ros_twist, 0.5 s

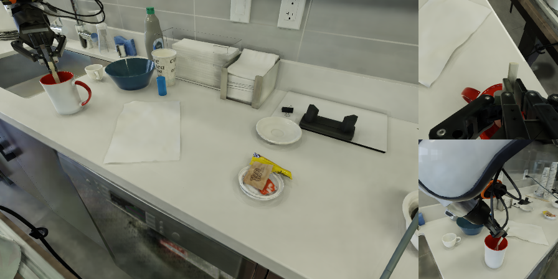R 380 261 145, -29 -65 -70, -92 39 1, 10. Camera 66 -427 399, 67 40 -63, 51 -86 0

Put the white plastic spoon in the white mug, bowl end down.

twist: {linear: {x: 0.001, y: -0.001, z: -0.010}, angular: {x: 0.01, y: 0.00, z: 0.01}}
gripper: {position: 0.027}
